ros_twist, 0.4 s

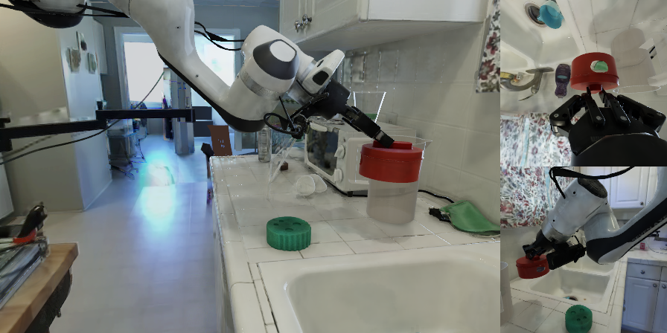R 765 214 227, 76 -29 -58, 33 94 -4, 27. Camera 366 -397 352, 18 95 -26, 98 -19 -1

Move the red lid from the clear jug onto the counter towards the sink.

twist: {linear: {x: 0.002, y: -0.002, z: -0.135}, angular: {x: 0.00, y: -0.01, z: 0.01}}
gripper: {position: 0.000}
